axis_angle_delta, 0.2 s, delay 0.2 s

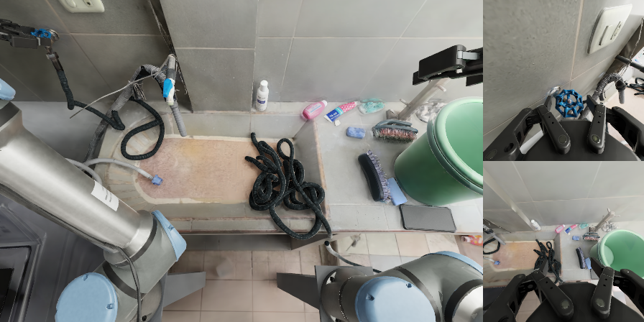R 376 -346 610, 46 0 -89, -1 -100 -1, 88. L 704 617 436, 63 -45 -64, -58 -81 0, 76. Camera 71 1 921, 42 0 -91, 1 -100 0

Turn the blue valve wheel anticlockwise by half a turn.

right gripper: 8.8
left position: 0.0 0.0 -0.1; rotation: -0.50 0.84 0.23 0.1; gripper: 5.9
